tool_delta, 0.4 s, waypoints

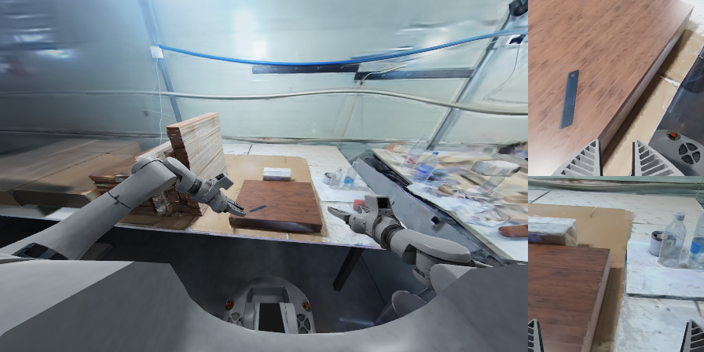R 338 431 459, 1 44 90, 100 -3 0, 119. L -98 483 491, 57 77 29, 46 0 -89, 27. Base. Camera 631, 0 51 86, 100 0 0

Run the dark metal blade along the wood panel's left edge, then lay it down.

R499500500500500500499 L499500500501500500499 B520499502
